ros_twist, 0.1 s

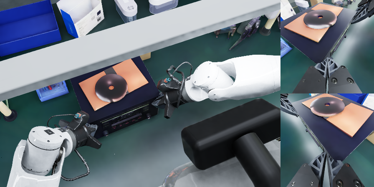R 366 -55 119, 35 53 -77, 82 -57 -2, 0. L 357 168 125, 38 -52 -77, -80 -60 1, 0. Camera -8 152 951, 45 -18 -87, -37 -93 0

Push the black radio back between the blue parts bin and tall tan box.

right_twist: {linear: {x: -0.035, y: 0.004, z: -0.012}, angular: {x: 0.00, y: 0.00, z: 0.00}}
right_gripper: {position: 0.000}
left_twist: {linear: {x: -0.046, y: -0.011, z: -0.007}, angular: {x: 0.00, y: 0.00, z: 0.00}}
left_gripper: {position: 0.000}
